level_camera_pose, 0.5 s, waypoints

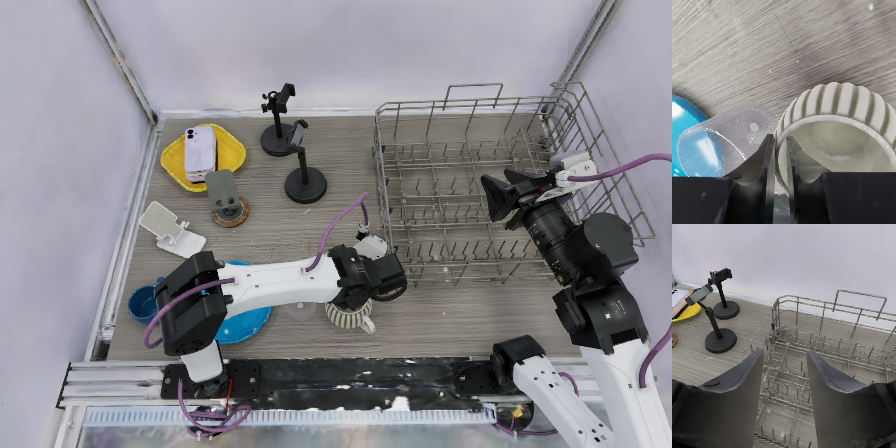R 256 576 415, -34 -6 94, 94 0 34, 35. L -18 877 343, -10 85 52, 85 35 -39, 7. Camera 968, -1 87 50, 100 1 0
R564644354466494594594500534035 L496719336490585552585535461007

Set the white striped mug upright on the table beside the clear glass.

L499718339492584554587532463000
